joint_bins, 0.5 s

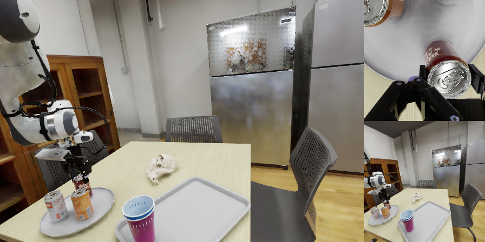R joints 23 31 9 -117 -9 147 36, 506 320 94, 1 1 -100, -2 100 1, 58. Camera -20 -358 490, 91 33 -25, 31 -94 -11

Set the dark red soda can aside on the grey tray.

104 98 132 110 136 115 102 54
